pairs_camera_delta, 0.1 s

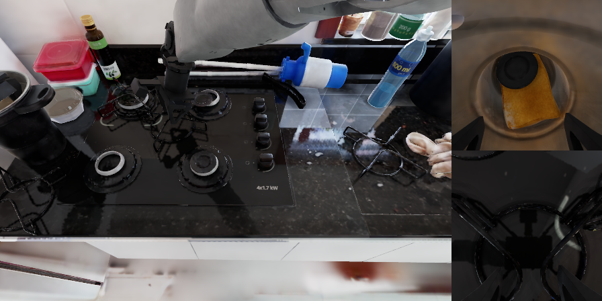R -157 -102 632, -30 69 66, -48 -71 52, 51. L -509 -79 523, 8 62 78, -37 74 -55, 73. Base. Head 0 54. Camera 505, 0 -59 -81

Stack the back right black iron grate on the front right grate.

R: position x=-1 y=-1 z=-2 rotation rx=-0.1 ry=-0.2 rz=+0.2 grip=-42 | L: position x=+0 y=+0 z=+0 grip=+1 | base forward=+0 left=+0 turn_left=+0.0
